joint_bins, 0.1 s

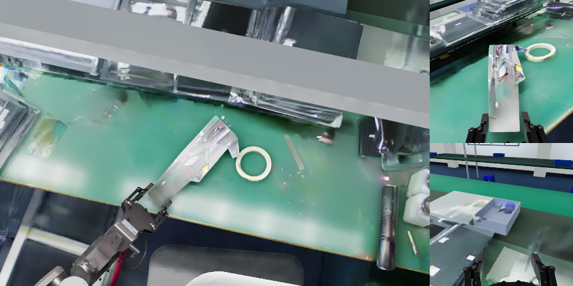R joints -14 29 29 -125 28 40 25, 471 -339 290, 94 26 -22, 26 -96 0, 70. L joints 48 48 15 -113 -7 -19 5, 276 173 35, 79 -54 -30, -60 -77 -20, 48. Camera 101 33 1089, 28 2 -96, 8 -100 0

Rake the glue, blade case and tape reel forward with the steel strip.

128 128 128 128 128 128 128 255 123 133 125 133 116 126 119 12
